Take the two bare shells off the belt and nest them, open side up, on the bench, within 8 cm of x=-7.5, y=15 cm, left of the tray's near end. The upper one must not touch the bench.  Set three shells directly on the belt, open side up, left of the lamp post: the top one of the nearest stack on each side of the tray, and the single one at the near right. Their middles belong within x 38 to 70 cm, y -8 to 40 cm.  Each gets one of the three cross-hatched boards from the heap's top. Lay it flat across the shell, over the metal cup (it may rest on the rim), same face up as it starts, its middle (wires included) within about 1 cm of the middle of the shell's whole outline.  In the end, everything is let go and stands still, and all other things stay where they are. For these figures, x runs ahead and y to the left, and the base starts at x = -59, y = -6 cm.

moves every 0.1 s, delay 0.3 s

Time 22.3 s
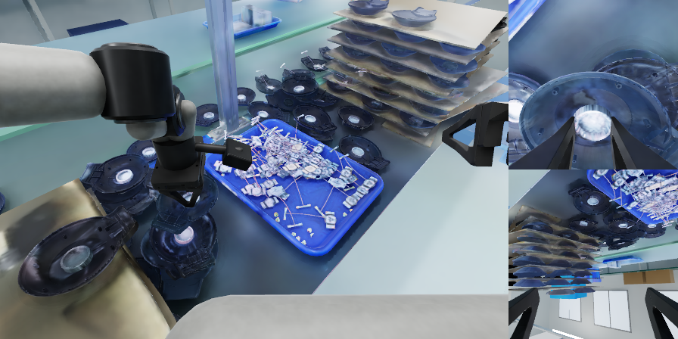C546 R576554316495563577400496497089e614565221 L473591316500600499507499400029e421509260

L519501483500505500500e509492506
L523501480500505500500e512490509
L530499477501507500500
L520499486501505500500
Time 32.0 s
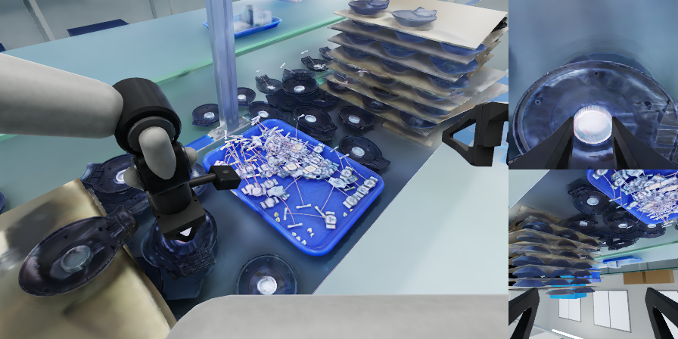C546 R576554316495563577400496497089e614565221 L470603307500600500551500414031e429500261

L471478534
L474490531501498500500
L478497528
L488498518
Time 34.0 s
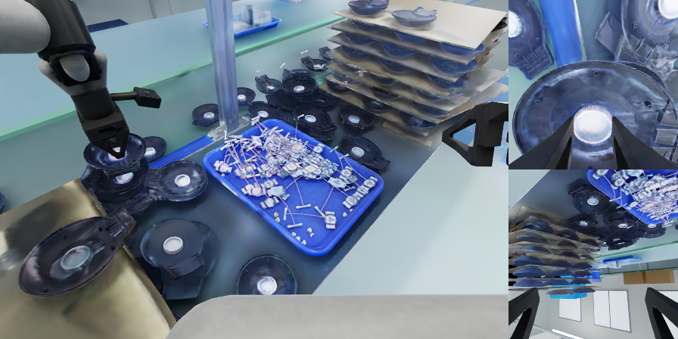C546 R576554316495563577400496497089e614565221 L430589347499600500556501417031e430502268

L479500503
L474499504500500499500
L463500504
L475501501
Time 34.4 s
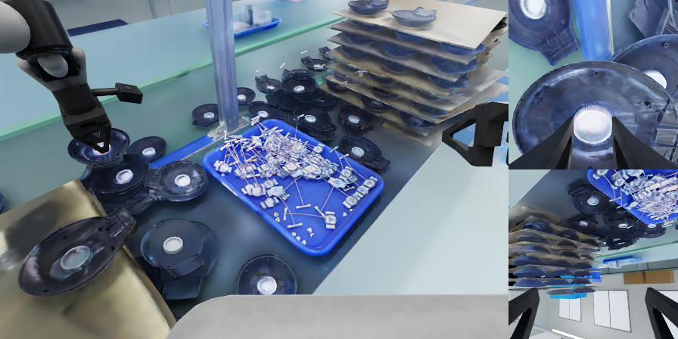C546 R576554316495563577400496497089e614565221 L420590351499600501556501417031e429505270

L477501498499499499500
L472500498
L463501497500498500500
L475501495
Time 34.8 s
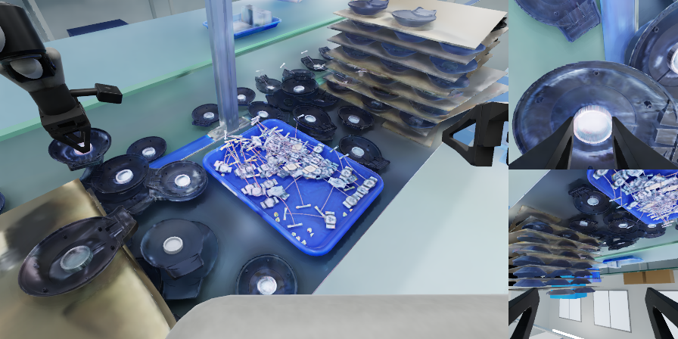C546 R576554316495563577400496497089e614565221 L409591352499600501557501418031e428507271

L477501495
L472500497
L463502495
L476503494
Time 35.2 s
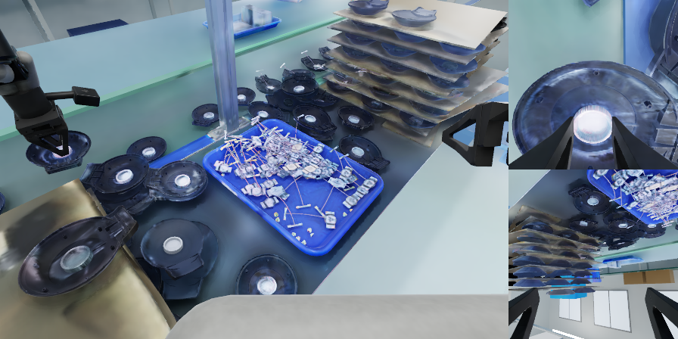C546 R576554316495563577400496497089e614565221 L397592351500600501558501419031e427510272

L481511495
L480519498500499499500
L476524496
L486531496
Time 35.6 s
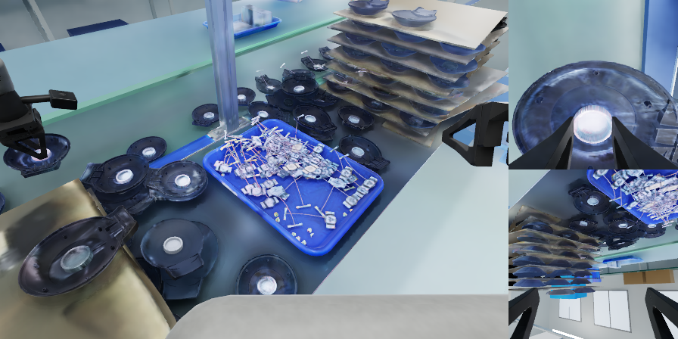C546 R576554316495563577400496497089e614565221 L386593350499600501558501419031e426513273

L496531500
L502528502
L502518503
L499512502
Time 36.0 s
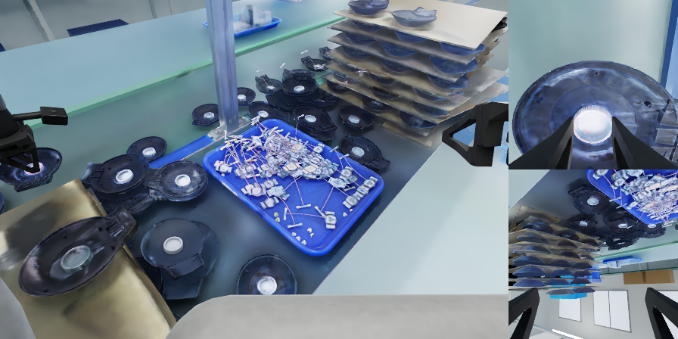C546 R576554316495563577400496497089e614565221 L379605348500600500560500420031e425519277

L499511502e496508500
L500510503e496508500
L500508499
L496505498
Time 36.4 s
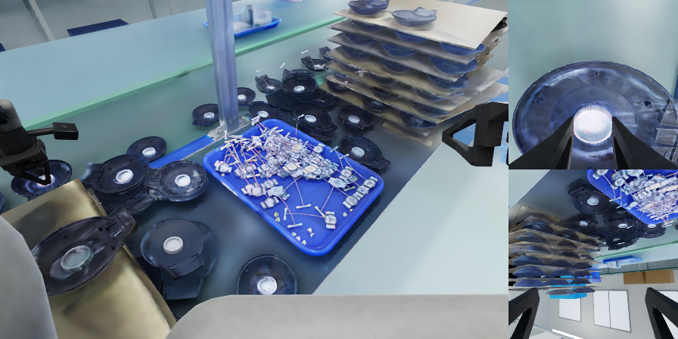C546 R576554316495563577400496497089e614565221 L380612349500600500559500419031e425524279

L496504500
L497503501
L498504501
L499503502
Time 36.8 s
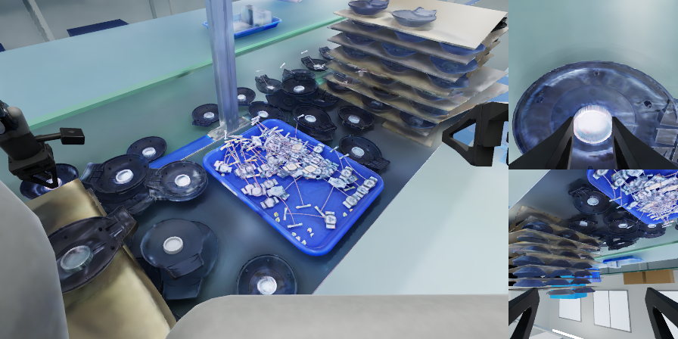C546 R576554316495563577400496497089e614565221 L380615348501600500558499419031e424526279

L499503502
L499502502
L499501502
L498499502500500501514
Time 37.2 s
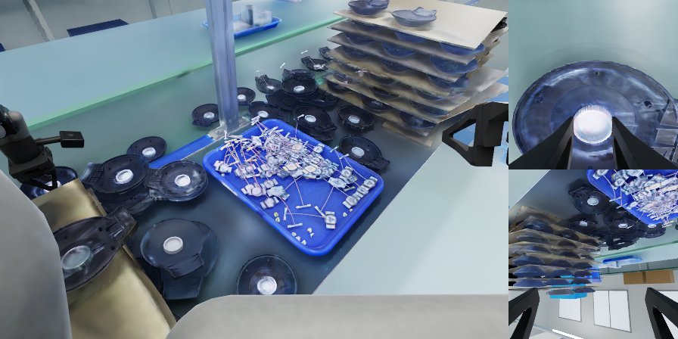C546 R576554316495563577400496497089e614565221 L380618348501600499559499419031e424527280

L498498502500500501512
L499497502501500500508
L500498502
L499498502
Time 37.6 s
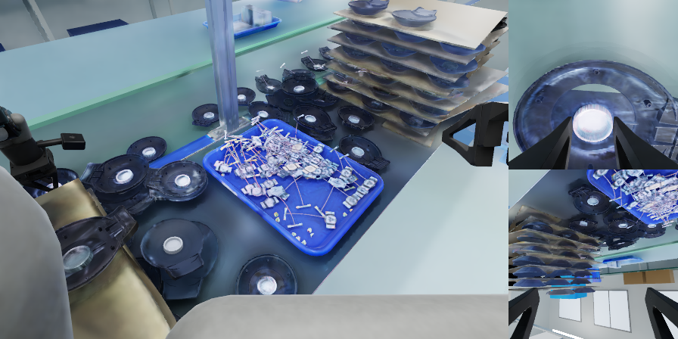C546 R576554316495563577400496497089e614565221 L379619348500600499559499419038e424527280

L499498502
hold
hold
hold
